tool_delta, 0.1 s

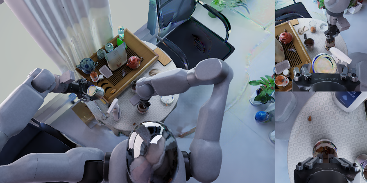R 57 1239 372, 0 100 0, -59 0 80, 15. L -194 979 361, 56 82 15, 25 0 -97, 70. Camera 1311, 2 94 35, 100 -2 0

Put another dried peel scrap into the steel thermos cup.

R500499486500500500501 L500500500500500500480
